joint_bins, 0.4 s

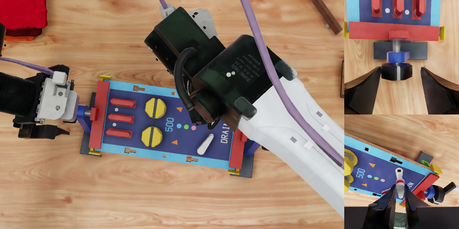R joints 42 111 105 -69 13 21, 310 -59 162, 33 1 -94, 32 -94 11, 12. L joints -4 100 74 -65 46 96, 310 188 111, -6 -71 -70, -99 14 -5, 63. Camera 148 -1 755, 24 0 -97, 0 -100 0

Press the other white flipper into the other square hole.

128 128 128 128 128 128 0 128 127 128 128 128 129 181
